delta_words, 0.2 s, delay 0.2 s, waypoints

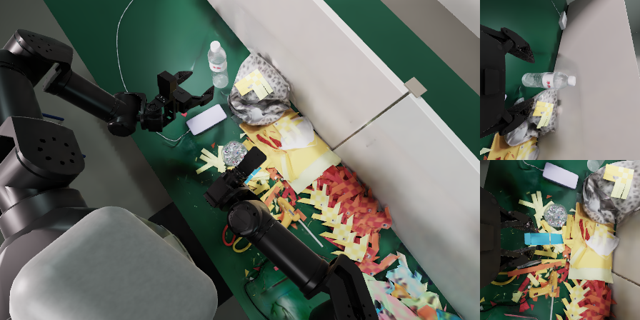R 4 834 123, 17 96 20, 72 1 -70, 38. L -127 802 497, 54 35 77, 82 -1 -57, 92. Camera 940, 0 97 24, 100 0 0

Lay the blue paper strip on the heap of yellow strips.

R right 17 down 24 away 15 tipnear 1 close 38 L right 0 tipleft 1 close 1
